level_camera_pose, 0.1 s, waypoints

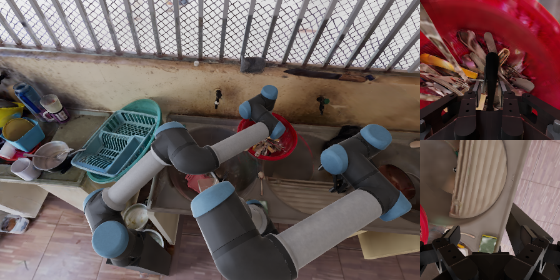R 474 779 348, -3 100 -2, 15 -2 -99, 85. L 303 979 739, 5 100 0, 3 0 100, 26. Camera 1072, 2 83 56, 100 -2 0
R618695337497600498515498401085 L576745435505600500503500600026

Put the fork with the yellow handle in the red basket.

R619695337497600498515498401085 L576742435505600500504500600026
